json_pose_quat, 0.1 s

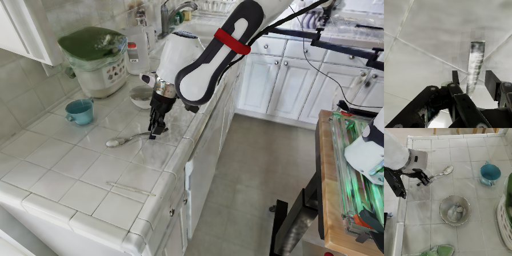R 700 147 28, 31 21 -93, -57 82 0, 40. Camera 370 615 537, 27 -70 -66, -93 -36 0
{"arm": {"position": [0.700, 0.147, 0.028], "rotation": [0.179, -0.292, 0.938, 0.054], "gripper": 0.040}}

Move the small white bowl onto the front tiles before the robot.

{"arm": {"position": [0.701, 0.147, 0.064], "rotation": [0.177, -0.292, 0.938, 0.053]}}
